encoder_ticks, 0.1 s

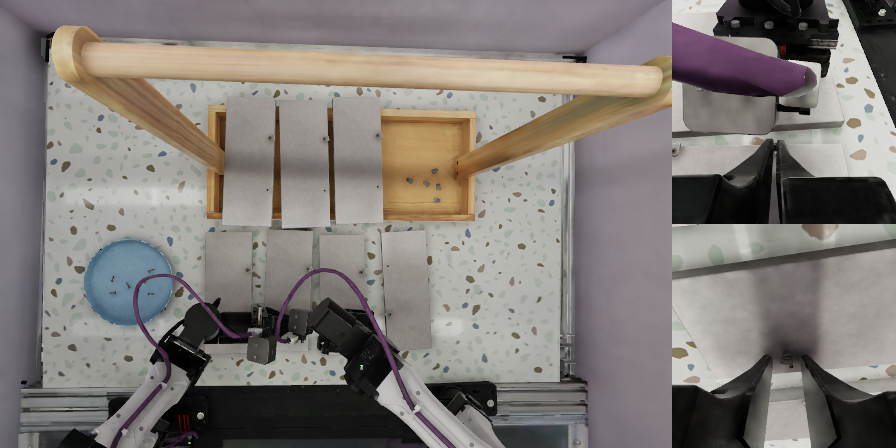R joints 49 93 55 -43 -6 -32, 178 -100 33, 1 19 -98, 99 -15 -1, 23. L joints -32 95 22 50 60 20, 191 18 69, -7 -98 -19, -100 7 2, 5. Camera 378 -20 900, 1 -6 -100, -2 -100 5
2601,3105,2670,1562,1977,1682,23,1685,3134,2295,2616,2729,2277,5

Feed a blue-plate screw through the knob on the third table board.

2598,3100,2671,1556,1973,1682,23,1685,3134,2295,2616,2729,2277,0
